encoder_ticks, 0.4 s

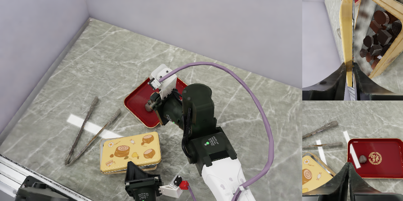R joints 38 109 90 -6 -30 -12, 377 95 225, 29 88 -38, 94 -33 -2, 0. L joints -74 116 79 -77 -62 -37, 203 75 116, 80 43 -42, -29 -35 -89, 14. Camera 167 -7 773, 36 17 -92, 41 -91 -1
2478,3292,3070,1976,1704,1912,0,1201,3372,2945,1172,1343,1627,14

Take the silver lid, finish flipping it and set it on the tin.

2482,3292,3074,1983,1703,1907,0,1206,3418,2930,1120,1298,1626,0
